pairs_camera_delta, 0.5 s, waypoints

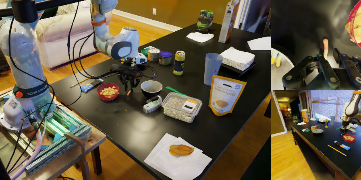R -35 -2 1226, -3 82 56, -92 -25 31, 29. Camera 716, 0 -82 -57

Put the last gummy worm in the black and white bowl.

position x=+3 y=+8 z=+9 rotation rx=+0.2 ry=+1.2 rz=-0.8 grip=+1
